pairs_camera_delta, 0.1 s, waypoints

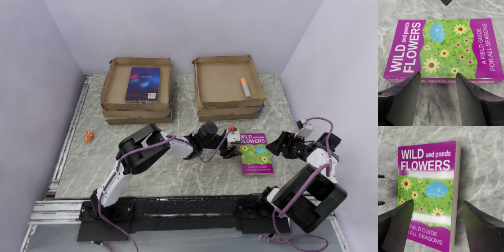R 368 90 849, -34 -31 88, 90 17 41, 65. L 216 95 868, 97 9 21, 2 88 -48, 48. Camera 858, 2 -52 -86

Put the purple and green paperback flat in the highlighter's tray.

R: position x=-11 y=+15 z=+26 rotation rx=-3.7 ry=-3.2 rz=+1.9 grip=-1 | L: position x=-1 y=+15 z=+26 rotation rx=-0.3 ry=+0.1 rz=-0.7 grip=+40
